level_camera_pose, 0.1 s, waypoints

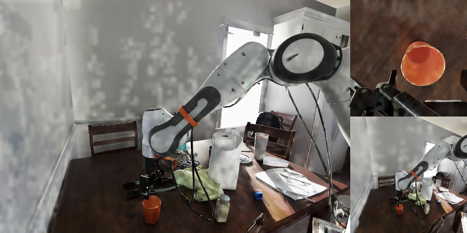R -76 442 615, 0 100 0, -44 0 -90, 88. Camera 572, 1 20 98, 100 -3 0
R481611404500600500456500410088

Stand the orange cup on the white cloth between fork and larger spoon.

R480614405500600500455500411088
